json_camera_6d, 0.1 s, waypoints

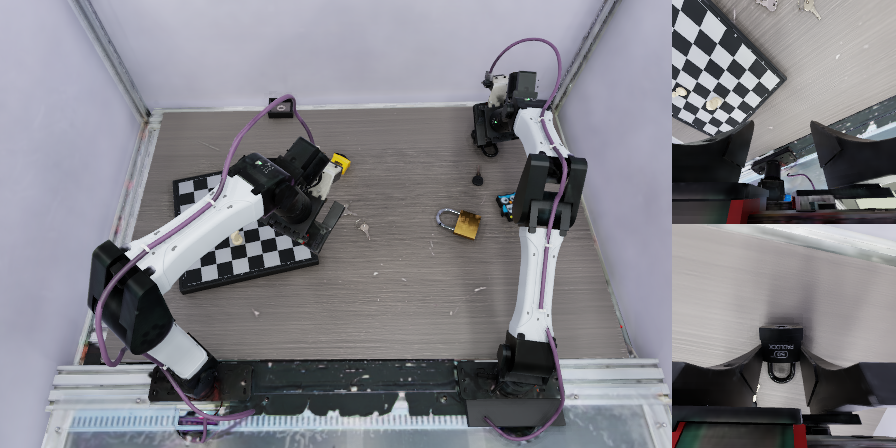R 395 -226 1186, -10 -12 99, 98 -17 8, 53. L -70 24 889, 20 23 95, 85 45 -29, 83. Camera 953, -3 -49 -87
{"right": {"position": [0.395, -0.226, 1.186], "rotation": [-0.159, -0.978, -0.133, 0.982, -0.170, 0.077], "gripper": 0.053}, "left": {"position": [-0.070, 0.024, 0.889], "rotation": [0.491, -0.865, 0.102, 0.847, 0.448, -0.285], "gripper": 0.083}}

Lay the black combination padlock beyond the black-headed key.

{"right": {"position": [0.386, -0.232, 1.195], "rotation": [-0.183, -0.966, -0.183, 0.975, -0.202, 0.088], "gripper": 0.075}, "left": {"position": [-0.070, 0.024, 0.889], "rotation": [0.491, -0.864, 0.112, 0.850, 0.447, -0.279], "gripper": 0.083}}
